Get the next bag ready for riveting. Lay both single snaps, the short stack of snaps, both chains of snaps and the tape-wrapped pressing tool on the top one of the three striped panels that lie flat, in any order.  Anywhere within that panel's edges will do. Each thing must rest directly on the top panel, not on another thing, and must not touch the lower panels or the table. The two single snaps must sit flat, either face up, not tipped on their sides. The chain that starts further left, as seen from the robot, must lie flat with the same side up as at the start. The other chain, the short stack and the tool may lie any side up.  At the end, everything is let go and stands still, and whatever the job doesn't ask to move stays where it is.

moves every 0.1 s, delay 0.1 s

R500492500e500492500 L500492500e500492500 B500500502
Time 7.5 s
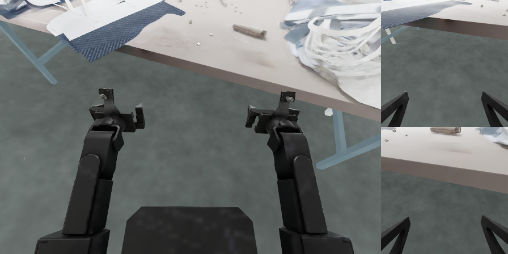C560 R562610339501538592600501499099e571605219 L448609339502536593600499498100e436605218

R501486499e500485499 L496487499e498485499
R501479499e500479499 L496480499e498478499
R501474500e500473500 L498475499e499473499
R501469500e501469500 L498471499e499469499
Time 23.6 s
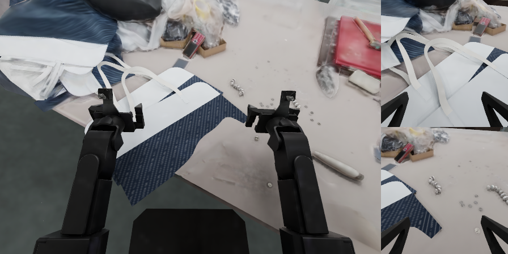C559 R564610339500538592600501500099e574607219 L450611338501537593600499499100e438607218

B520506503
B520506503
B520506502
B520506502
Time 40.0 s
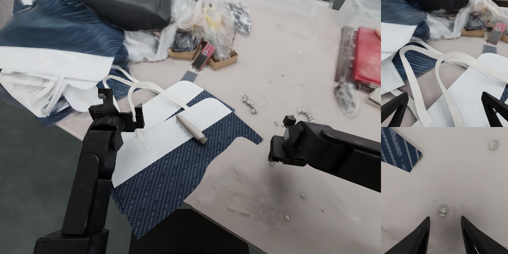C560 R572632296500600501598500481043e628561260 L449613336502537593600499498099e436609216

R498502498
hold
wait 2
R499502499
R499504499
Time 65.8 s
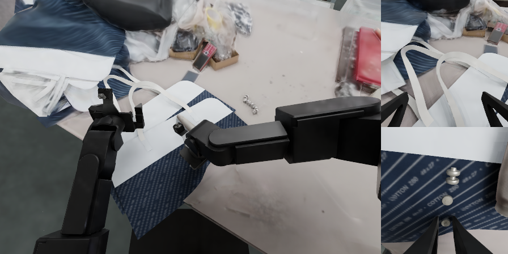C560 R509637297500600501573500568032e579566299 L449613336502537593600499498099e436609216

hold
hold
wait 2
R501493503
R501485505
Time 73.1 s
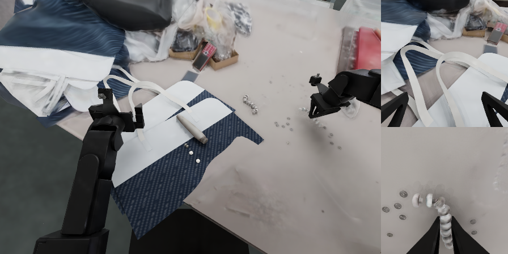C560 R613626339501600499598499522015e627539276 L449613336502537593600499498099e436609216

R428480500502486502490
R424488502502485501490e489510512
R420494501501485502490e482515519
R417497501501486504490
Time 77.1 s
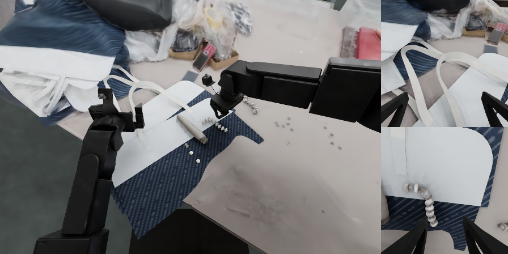C560 R538627342499600499570501571049e596547301 L449613336502537593600499498099e436609216

R578498544501507498500
R565503538501507498500
R555507533502508498500
R534512518501506499500
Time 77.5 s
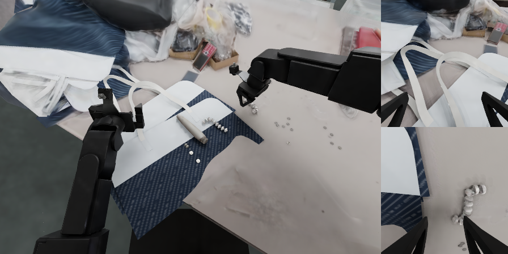C560 R562629356500600500574500567049e600544299 L449613336502537593600499498099e436609216

R519514508500505499500
R505509501
R497507497
R498503498
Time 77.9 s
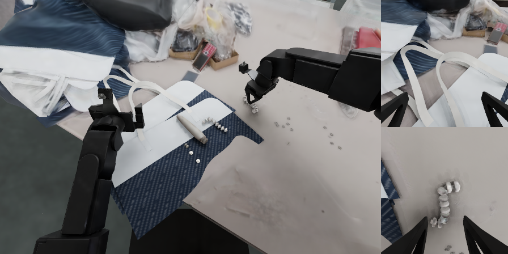C560 R565631358501600500576499565049e600544300 L449613336502537593600499498099e436609216

R501502498
R502502498
R502502498
R502502498
R502502498
R502500499
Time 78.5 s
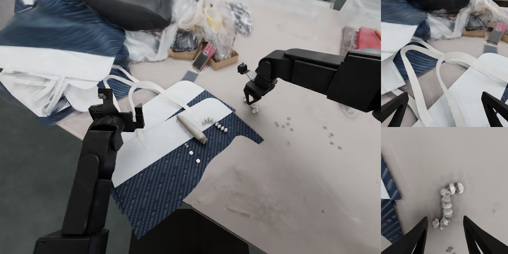C560 R565632358500600500576500565049e599544300 L449613336502537593600499498099e436609216

hold
hold
R502502500
R503503501
R503505501
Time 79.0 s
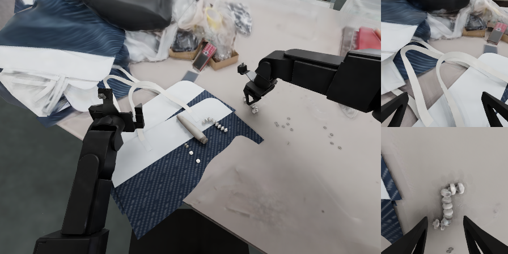C560 R565632358500600500576500565049e599545299 L449613336502537593600499498099e436609216

R504507501
R501512500
R498515500
R497514499
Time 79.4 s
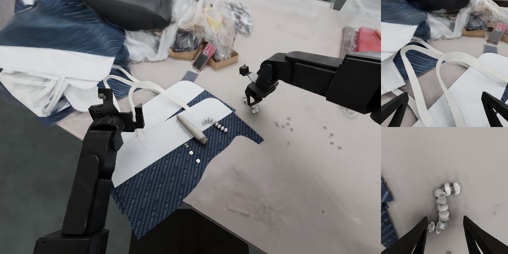C560 R566636358499600500577500564049e598546300 L449613336502537593600499498099e436609216

R497510499
R499505500
R499503501
R498502500
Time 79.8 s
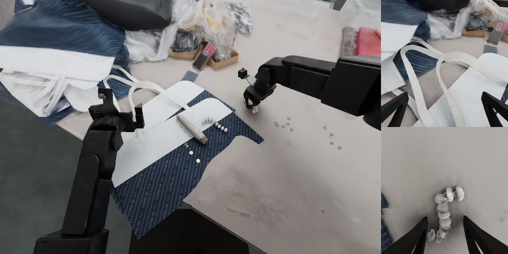C560 R566638358499600500577500564049e597547300 L449613336502537593600499498099e436609216

R498502500
R497501500
R498501500
R498501500
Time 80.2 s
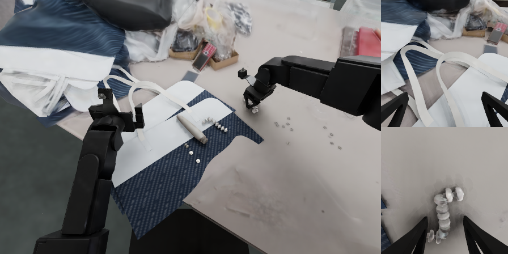C560 R566638358500600500577500564049e597548300 L449613336502537593600499498099e436609216

hold
hold
hold
R499500500500499500460
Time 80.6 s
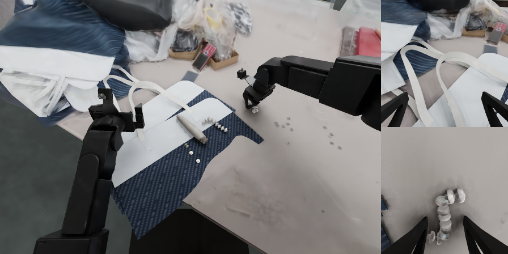C560 R566638358500600500576500564049e596548300 L449613336502537593600499498099e436609216

R499500500500499500460
R499500500500500500465
R500499500500500500485
R500499500500500500485
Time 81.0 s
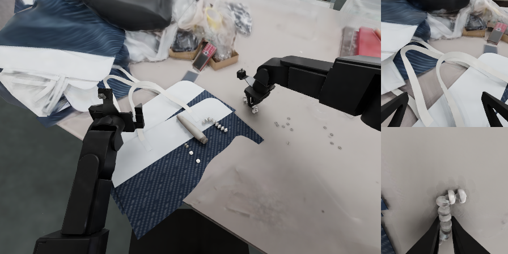C560 R566639358500600500576500565016e596548300 L449613336502537593600499498099e436609216

R500499500500500500485
R500492500
R500485500500499500490
R496471498501496500490
R495457500502495501490
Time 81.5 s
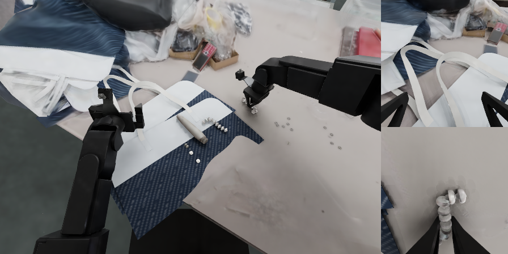C560 R563634356502600498573500568016e598545300 L449613336502537593600499498099e436609216

R481454492503494502490
R465461483502493501490
R445479469500489503490
R439491468501489503490
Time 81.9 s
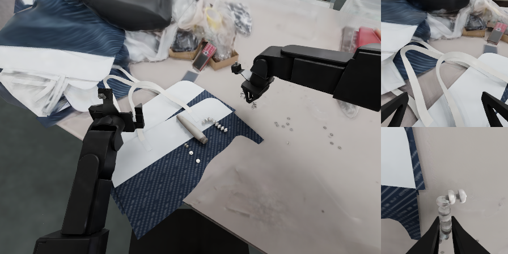C560 R551623349502600500568498573016e600543300 L449613336502537593600499498099e436609216

R450509472501489502490
R462526473499489502490
R486533479498494500490
R499528488499497499490
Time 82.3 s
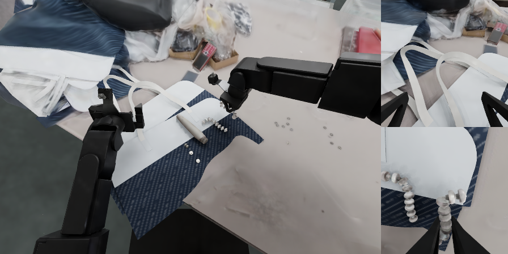C560 R538632340500600500558500581016e596547300 L449613336502537593600499498099e436609216

R505516498
R503510500
R500505500
R499502499
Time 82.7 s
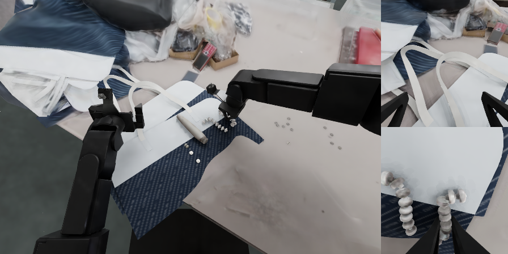C560 R539636339501600500559499581016e595549300 L449613336502537593600499498099e436609216

hold
hold
hold
R500500501500499500523
R500500501500500500523
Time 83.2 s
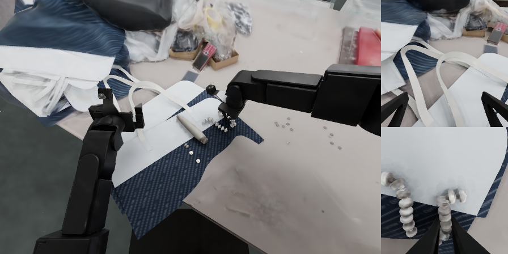C560 R539636339500600500558500582018e595550300 L449613336502537593600499498099e436609216

R500500501500500500519
hold
hold
hold
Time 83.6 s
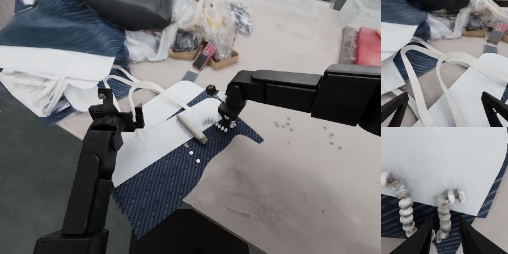C560 R539636339501600500558500581037e595549300 L449613336502537593600499498099e436609216

hold
R500491502
R500483504
R497463504
R495446503
R484437491503500503500
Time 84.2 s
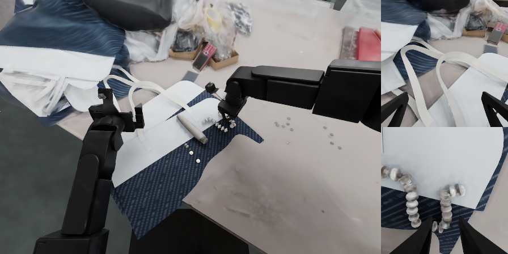C560 R537624338503600499558499581037e596545301 L449613336502537593600499498099e436609216

R478438479502501502500
R468455465500498503500
R465469465501497504500
R474482473501497503500e490482509
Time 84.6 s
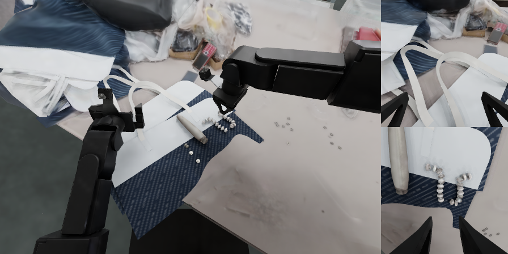C560 R529611329503600499561499579037e597539302 L449613336502537593600499498099e436609216

R478488481501496503500e488478511
R493490493501497498500
R498495496
R500498497
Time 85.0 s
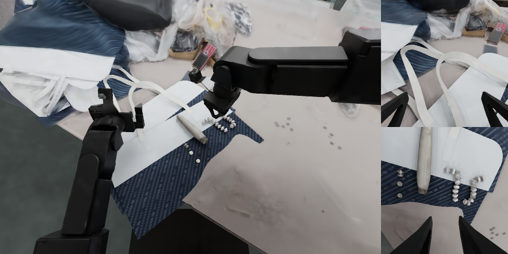C560 R523608325501600501559499581037e595536304 L449613336502537593600499498099e436609216

R500497498
R499497498
R499497498
R500497499
R500497500
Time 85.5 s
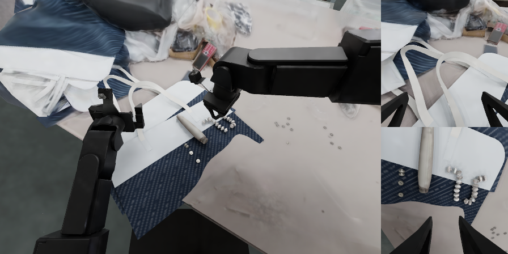C560 R523608324501600500559499581037e594535304 L449613336502537593600499498099e436609216

R501498501
hold
hold
hold
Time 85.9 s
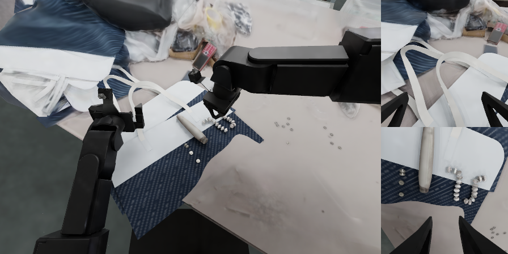C560 R523607324501600501558499581037e594535305 L449613336502537593600499498099e436609216

hold
hold
hold
hold
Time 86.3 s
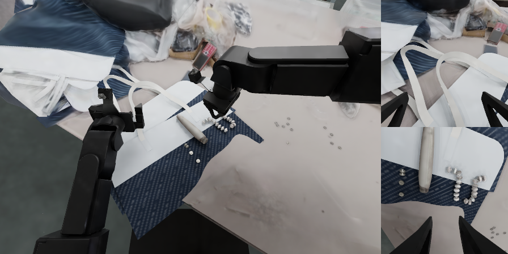C560 R523607324501600501558499581037e594535305 L449613336502537593600499498099e436609216

hold
hold
hold
hold
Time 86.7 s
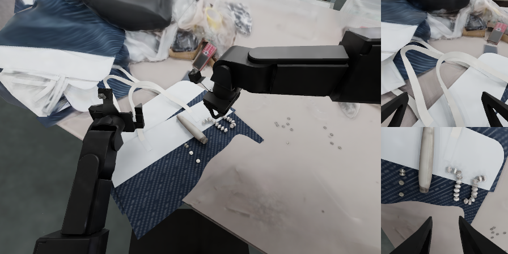C560 R523607324501600501558499581037e594535305 L449613336502537593600499498099e436609216

hold
hold
hold
hold
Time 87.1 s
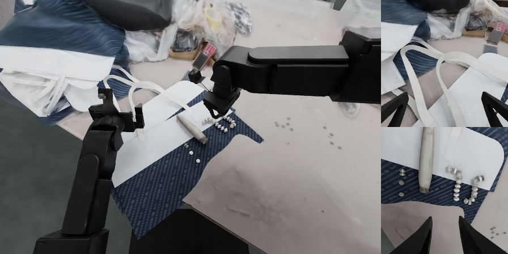C560 R523607324501600501558499581037e594535305 L449613336502537593600499498099e436609216

done
